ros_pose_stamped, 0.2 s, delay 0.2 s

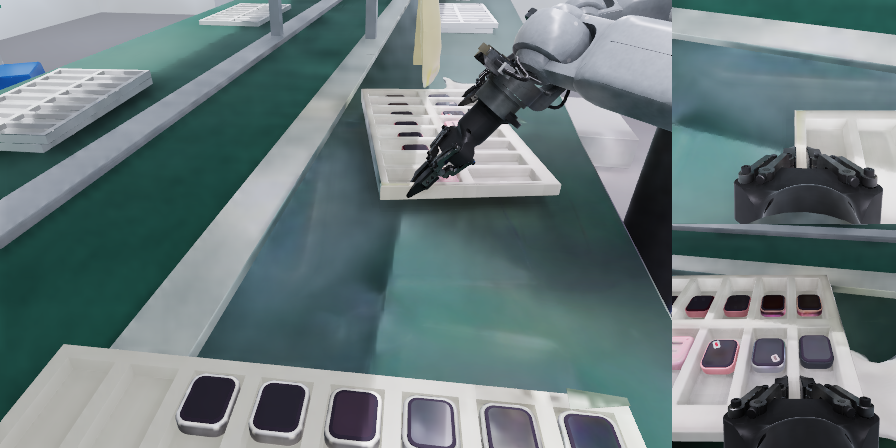R 369 -300 44, 77 19 -61, 24 -97 0, 14. L 445 161 47, 63 15 -76, 24 -97 0, 13. Camera 408 864 425, 19 -82 -54, -98 -22 -1
right_pose: {position: {x: 0.3692, y: -0.3000, z: 0.0440}, orientation: {x: -0.891, y: -0.110, z: -0.436, w: 0.055}}
right_gripper: {position: 0.0143}
left_pose: {position: {x: 0.4448, y: 0.1610, z: 0.0472}, orientation: {x: -0.932, y: -0.114, z: -0.341, w: 0.039}}
left_gripper: {position: 0.0131}

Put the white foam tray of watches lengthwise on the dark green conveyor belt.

right_pose: {position: {x: 0.4140, y: -0.2984, z: 0.0442}, orientation: {x: -0.893, y: -0.088, z: -0.440, w: 0.044}}
right_gripper: {position: 0.0000}
left_pose: {position: {x: 0.5108, y: 0.1581, z: 0.0461}, orientation: {x: -0.934, y: -0.094, z: -0.344, w: 0.033}}
left_gripper: {position: 0.0000}
